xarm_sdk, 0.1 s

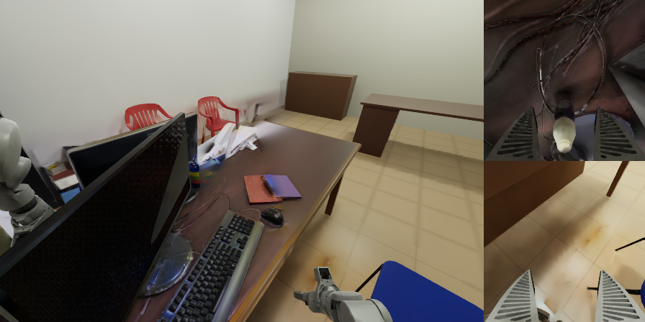R 448 -245 -173, 52 -3 -85, -1 -100 3, 119. L 507 648 58, 24 7 -97, -27 96 0, 107. Base. Camera 46 27 670, 86 0 -50, 0 -100 0
right.set_servo_cartesian([447.6, -244.9, -173.2, 178.1, -31.4, 0.7])
right.set_gripper_position(841)
left.set_servo_cartesian([506.8, 648.3, 58.0, 180.0, 14.2, -164.2])
left.set_gripper_position(761)
base.move(0.0, 0.0, 0.0)

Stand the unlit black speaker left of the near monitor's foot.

right.set_servo_cartesian([447.7, -244.9, -173.1, 178.1, -31.4, 0.7])
left.set_servo_cartesian([505.3, 647.9, 57.1, 180.0, 14.1, -164.1])
left.set_gripper_position(767)
